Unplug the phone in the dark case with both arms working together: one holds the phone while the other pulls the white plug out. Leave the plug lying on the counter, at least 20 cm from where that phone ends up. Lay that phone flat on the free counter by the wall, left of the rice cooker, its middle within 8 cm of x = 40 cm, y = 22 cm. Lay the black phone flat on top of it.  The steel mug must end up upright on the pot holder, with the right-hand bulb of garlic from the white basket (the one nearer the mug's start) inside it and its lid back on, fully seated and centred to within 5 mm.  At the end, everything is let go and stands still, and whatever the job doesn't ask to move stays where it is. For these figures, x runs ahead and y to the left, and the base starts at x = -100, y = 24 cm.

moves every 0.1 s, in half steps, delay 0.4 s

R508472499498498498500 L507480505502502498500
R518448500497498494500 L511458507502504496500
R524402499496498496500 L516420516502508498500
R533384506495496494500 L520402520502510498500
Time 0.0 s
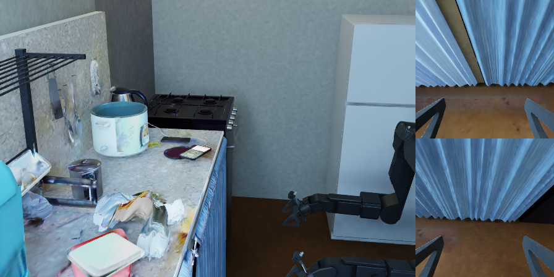C520 R588780741418554517512488599099e706757734 L570778608414550500509515598099e687757589

R536370512500496496500 L522388518502512500500
R534366512500496496500 L522386516500512500500
R527362505498496498500 L520380516500512500500
R523356507498496500500 L514374520502512500500
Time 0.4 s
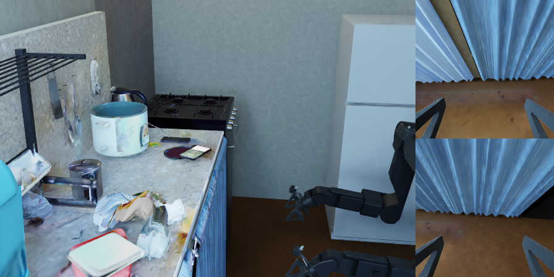C520 R592771738422561512509491599099e706757734 L573771612418557504514512598099e687757589

R525358505498496500500 L514370519500512502500
R529362507500498498500 L516376520500512502500
R529362503500496498500e443324756 L518380520500510502500
R533366504511488495500 L519382524500512500500
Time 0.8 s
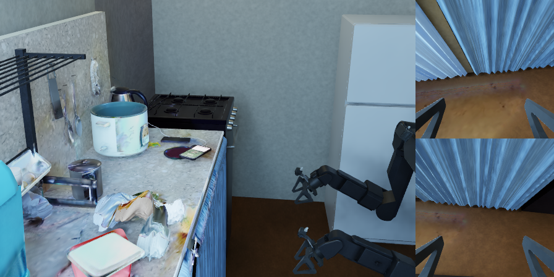C520 R600749738428569507504494600099e703754741 L580755616425565512523509597099e684756587

R543374505513488487500e432192735 L521382524500512500500e391394359
R542370501513488490500e442218641 L519382522498510502500e360302274
R540376497511490493500 L526392499478514501500
R541392489505492487500 L530390513484518500500
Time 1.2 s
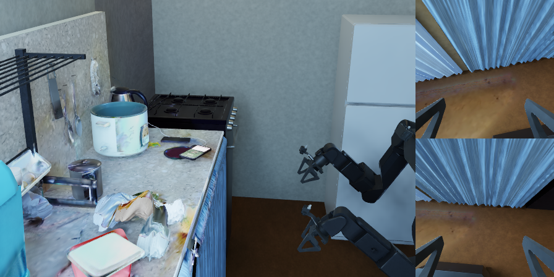C520 R605725737431572501504503600099e692737765 L585736621431570519532506595099e672750582

R538388494503494490500 L532394533494518499500e407296444
R535376508504496496500 L533400526492516497500e430308468
R529384511501494510500 L526392513490512499500
R520386514501494524500 L526396519496512498500
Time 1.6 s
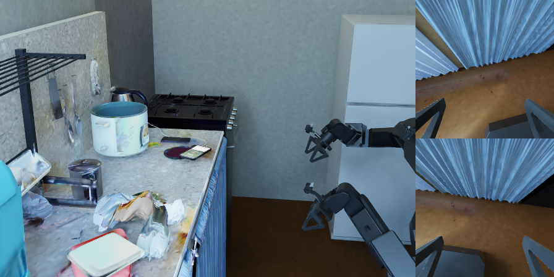C520 R613700736438579498497500600099e682686795 L589716625437574524537502593099e649718555

R515410510495494529500e558472514 L527402521496512496500
R507410511494492539500e566480513 L526400517496510496500e493360505
R510428517496494539500 L522394516496508500500e503366508
R508442515494494535500 L518396514496506500500
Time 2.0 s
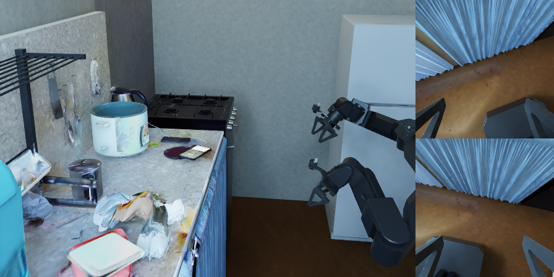C520 R618677735438578495490499600099e685662798 L595697631446579528547501588099e635683549

R507448509492492533500 L514398515500506502500
R508448513492494533500 L508398519502508504500e517416510
R508454515493496529500 L501408510507506511500e524436497
R508462513493496523500 L490414503512502519500
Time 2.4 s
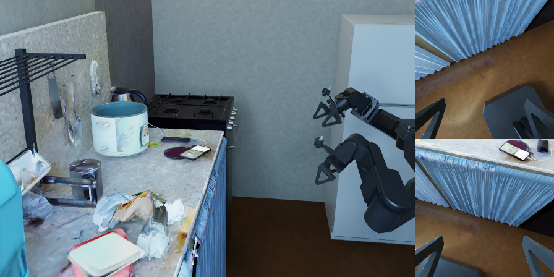C520 R619660736420558487483499599099e695660800 L603678636454584530555500584099e633658550

R505484511495498509500 L496456498507500509500
R502498514 L496476496505498506500
R499502510 L498488496
R499502510 L498490496
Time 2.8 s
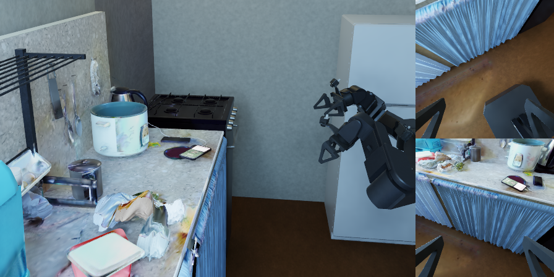C520 R619649736409536478476498597099e704662801 L605661639454582534560500580099e636644551

R499502510 L498490496
R499502510 L498490496
R499500510 L498490496
R501500506 L498492496
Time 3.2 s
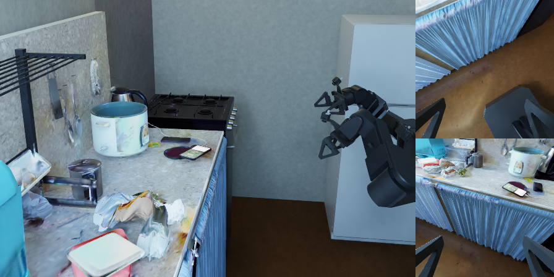C520 R620647736408533477475498597099e707663801 L605659639452581535560501580099e636643551

L498494496
L498496498
hold
hold
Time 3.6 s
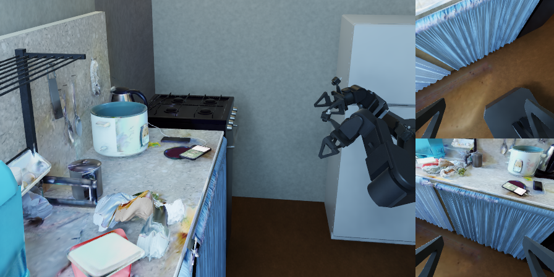C520 R620647737409534477476499597099e707663802 L605658639452580536560501580099e637643551

hold
B505501499
B510501499
B515501499
B519501499
B520501499
B520501499
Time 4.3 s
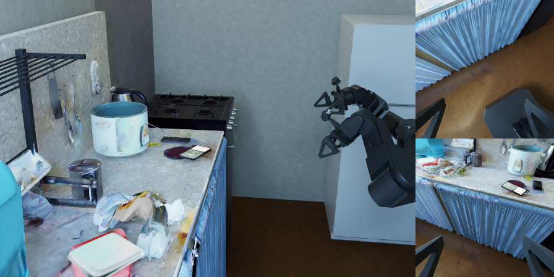C520 R620647737409534478476499597099e707663802 L604657639451580536560500580099e636643551

B520501500
B520501499
B520501499
B521502499
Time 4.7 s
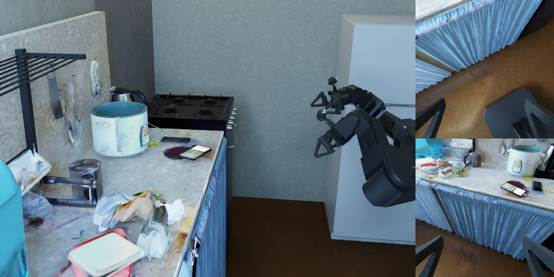C520 R616647738409534478476499597099e703663802 L600657639451580536560500580099e632643551

B521502499
B521502500
B521502499
B520501499
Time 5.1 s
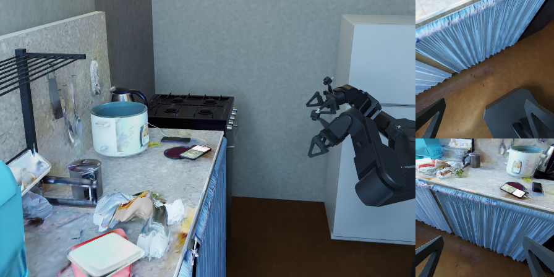C520 R611647739409534478476499597099e698663803 L595657640451580536560500580099e627643552

B520501499
B520501499
B520501499
B521502499
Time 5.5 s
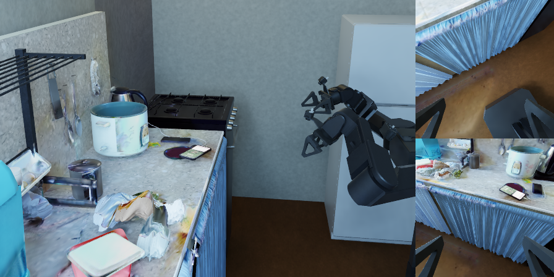C520 R606647739408534478476499597099e693663803 L590657641451580536560500580099e622643553

B521502499
B521502499
B521502500
B520501500
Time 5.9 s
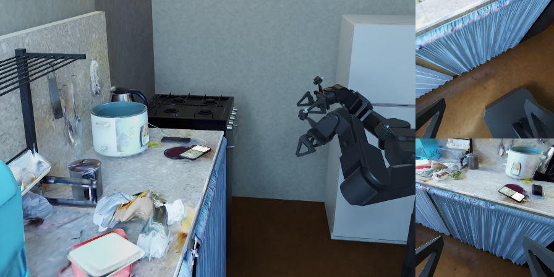C520 R600647740408534478477499597099e688663804 L584657641451580536560500580099e616643553

B520501499
B520501499
B520501499
B520501499
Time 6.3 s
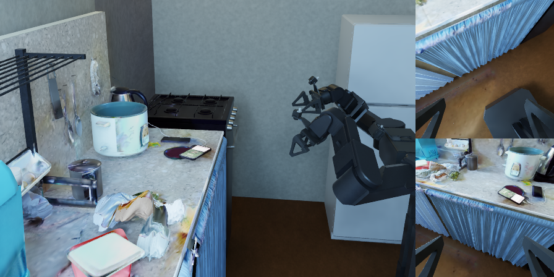C520 R596647740408534478477499597099e684663804 L580657642451580536560500580099e612643554

B521502499
B521502499
B521502499
B521502499
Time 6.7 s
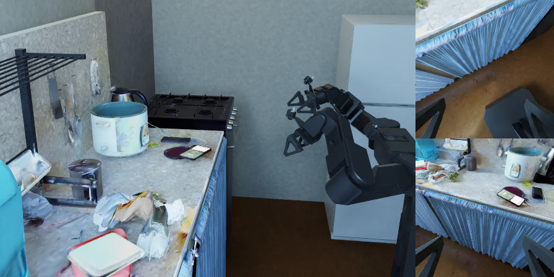C520 R591647741408534478477499597099e679663805 L575657643451580536560500580099e607643554

B520501499
B520501499
B520501499
B520501500
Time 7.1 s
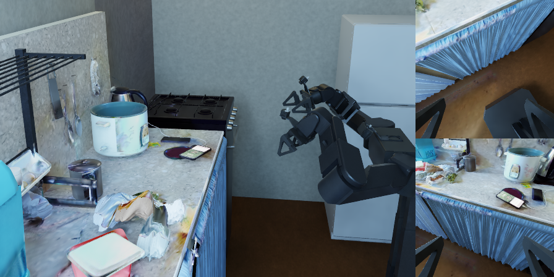C520 R586647742408534478477499597099e674663805 L570657643451580536560500580099e601643555

B521501500
B521502499
B521502499
B521502499
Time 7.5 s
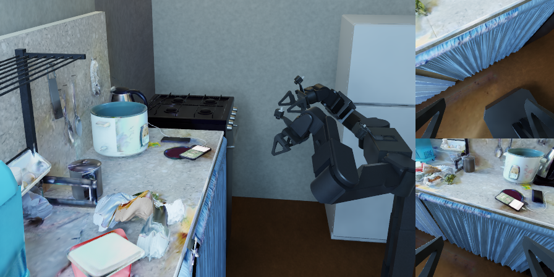C520 R581647742408534479477499597099e669663806 L565657644451580536560500580099e596643556

B520502499
B520501499
B520501499
B520501499
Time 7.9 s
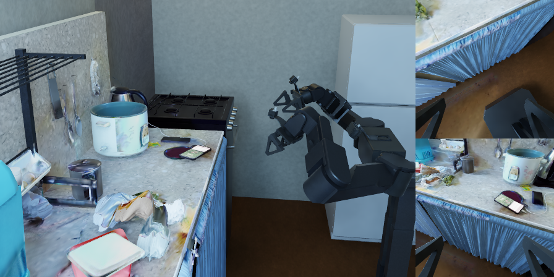C520 R576647743408534479477499597099e664663806 L559657644451580536560500580099e591643556

B520501499
B521501499
B521501499
B521501499
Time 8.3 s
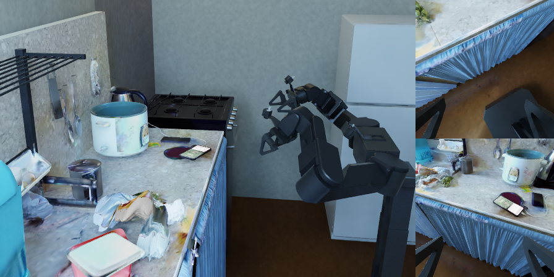C520 R571647744408534479477499597099e659663807 L554657645452580536560500580099e586643557

B521502500
B520502500
B520502499
B520502499
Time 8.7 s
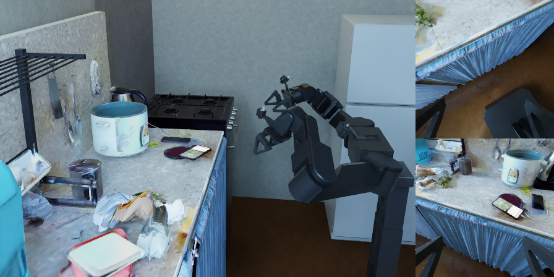C520 R566647744408534479477499597099e654663807 L549657646452580536561500580099e581643558

B520501499
B520501499
B521501499
B521501499
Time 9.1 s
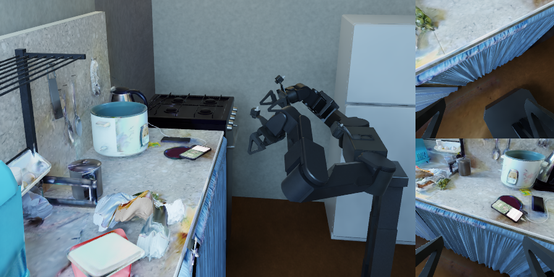C520 R561647745408534479477499597099e649663808 L544657646452580536561500580099e575643558

B521501499
B521501499
B520501499
B520501499
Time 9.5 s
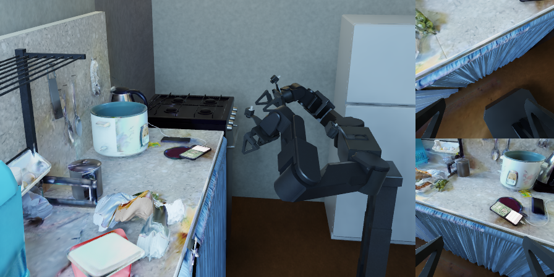C520 R556647746408534479478499597099e644663808 L539657647452580537561500579099e570643559

B520501500
B520501499
B520502499
B521502499
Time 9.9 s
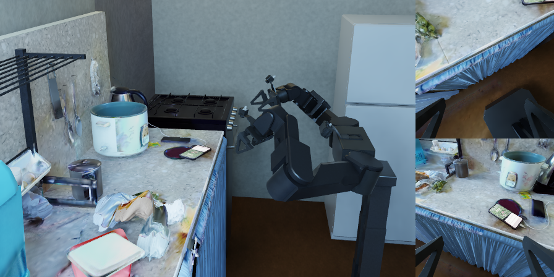C520 R551647746408534479478499597099e639663809 L534657648452580537561500579099e565643560

B521502499
B521501499
B521501499
B520501499
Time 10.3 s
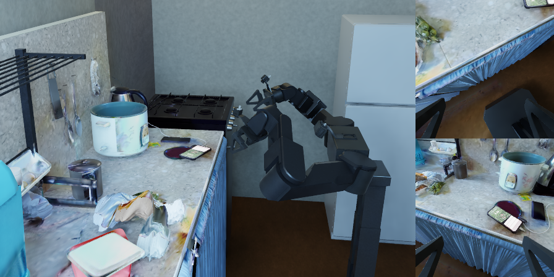C520 R545647747408534479478499597099e634663810 L528657649452580537561500579099e559643560

B520501499
B520501499
B520501499
B520501499
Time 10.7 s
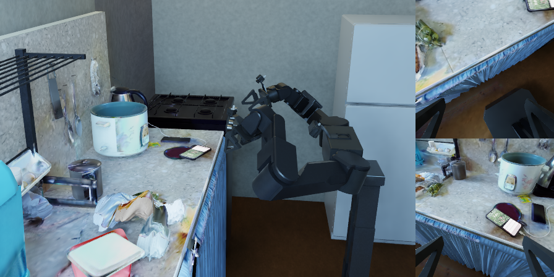C520 R541647748408534479478499598099e630663810 L524657649452580537561500579099e555643561

B521501499
B521501499
B521501500
B521501499
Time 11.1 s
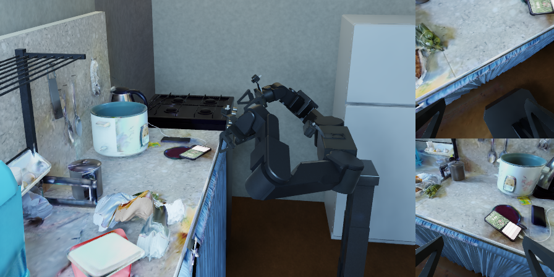C520 R536647748408534480478499598099e625663811 L519657650452580537561500579099e549643562

B520501499
B520501499
B520501499
B520501499
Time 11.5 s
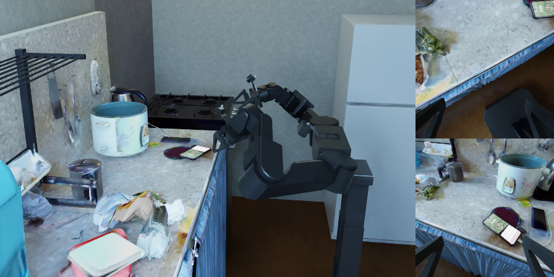C520 R531647749408534480478499598099e620663811 L514657651452580537561500579099e544643562

B521501500
B521501499
B521501499
B521501499
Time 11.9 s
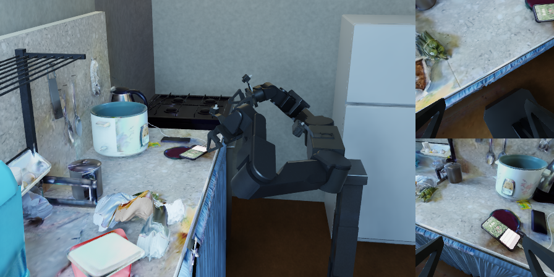C520 R526647750408534480478499598099e615663812 L509657651452580537561500579099e539643563

B520501499
B520501499
B520501499
B520501499
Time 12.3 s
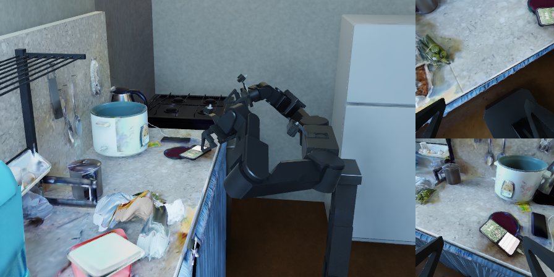C520 R520647751408534480478499598099e609663813 L503657652452580537561500579099e533643564

B520501499
B521501499
B521501499
B521501499
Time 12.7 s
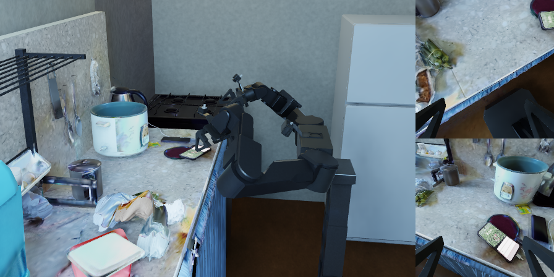C520 R516647751408534480478499598099e605663813 L498657653452580537561500579099e528643564

B521501499
B520501499
B520501500
B520501499
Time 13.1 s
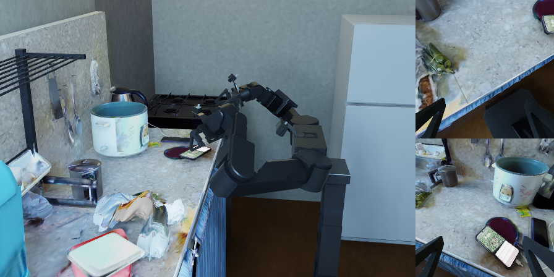C520 R511647752408534480479499598099e600663814 L493657654452580537562500579099e523643565

B520501499
B520501499
B521501499
B521501499
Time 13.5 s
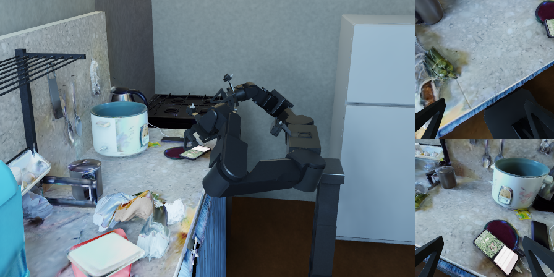C520 R506647753408534480479499598099e595663814 L488657654452580537562500579099e518643566

B521501499
B521501500
B520501499
B520501499
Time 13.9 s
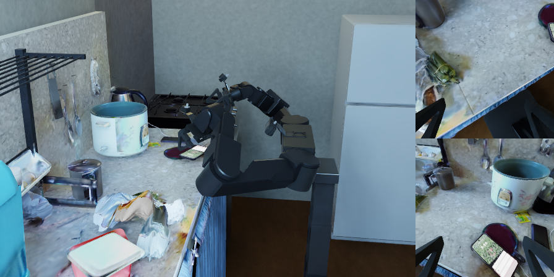C520 R501647753408534480479499598099e591663815 L483657655452580537562500579099e513643566

B520501499
B520501499
B520501499
B520501499
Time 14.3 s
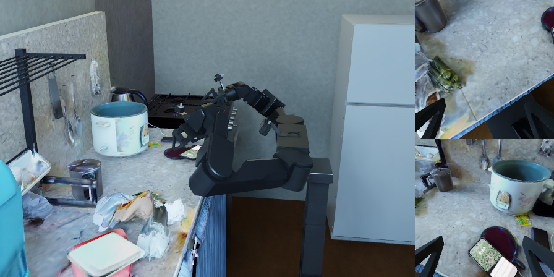C520 R496647754408534480479499598099e586663816 L478657656452580537562500579099e508643567

B521501499
B521501499
B521501500
B521501499
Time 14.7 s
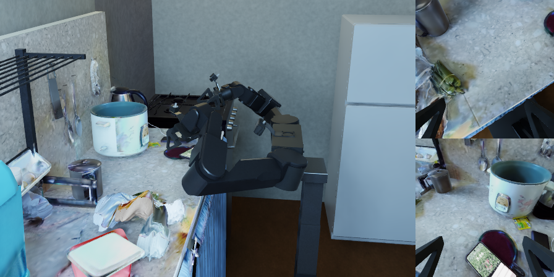C520 R491647755408534480479499598099e581663816 L473657657452580537562500579099e503643568

B520501499
B520501499
B520501499
B515501500
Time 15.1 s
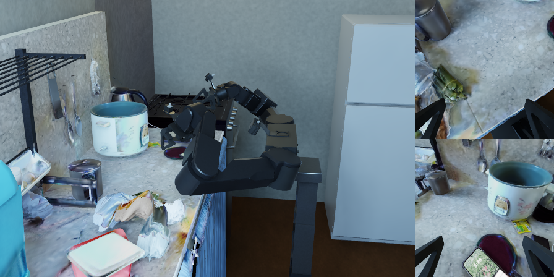C520 R486647755408534481479499598099e576663817 L468657657452580537562500578099e498643568

B511500500
B506500500
hold
hold
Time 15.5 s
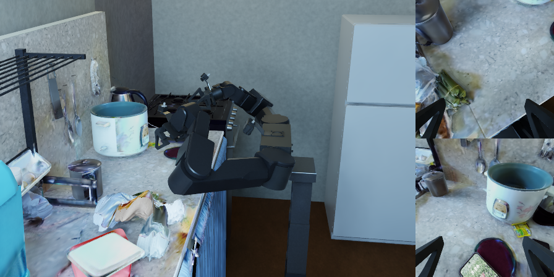C520 R481647756408534481479499598099e571663817 L463657658452580537562500578099e493643569

hold
hold
R502512502501494496500 L501500506499506504500
R505524503503486490500 L499500510497510508500
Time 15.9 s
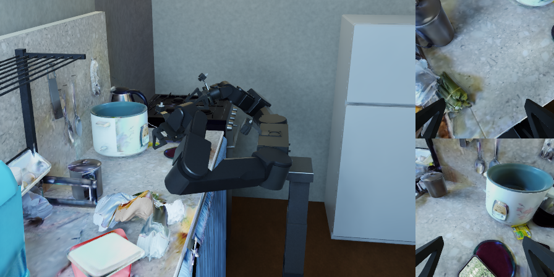C520 R480647756408534481479499598099e570663818 L461657658452580537562500578099e491643569

R507538519503482481500 L500502516498516512495
R506540527505480479500 L497504523496520517495e511482494
R502544530507480477500 L500508524494520517493e516474496
R504548526506480475500 L502508516490518518500
R502552526508480475500 L501500518493520523493
R504552526511478476500 L501506520493520521495
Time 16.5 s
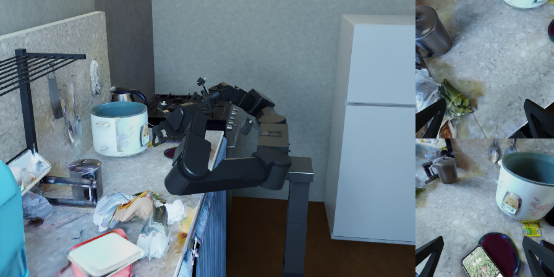C520 R482655754417545466461497592099e575663818 L460656663449574544571507570094e491642569

R503552524509478476500 L501510522493520519493e504486501
R503552524511478478500 L502514524491520520500e503486504
R501552520513476478500 L503510520489518522493
R500552514513474480500 L504500526493520523495
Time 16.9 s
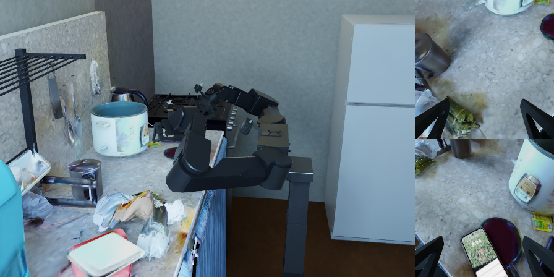C520 R484664756432559457445497583099e578662817 L460656667446570547577520560087e491640570

R497554505513472482500 L504504526491520522493
R501560504515472480500 L504508528491520522500
R496562503514476484500 L504508530491518520493
R493562497512480488500 L503510524492514515500
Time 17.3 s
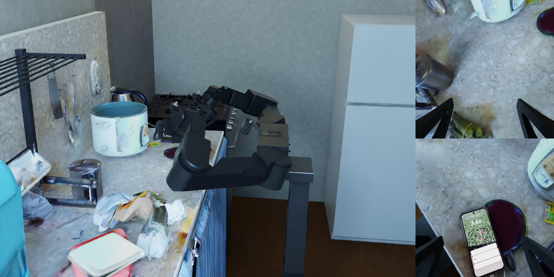C520 R487674759450573454429496571099e576663817 L459658671442563552581534548078e491639570

R495558497510484488500 L503510522494512513500
R495532497505490493500 L504510512495508507500
R491526495 L503510510496506503500
R491526493 L503508510499504504500
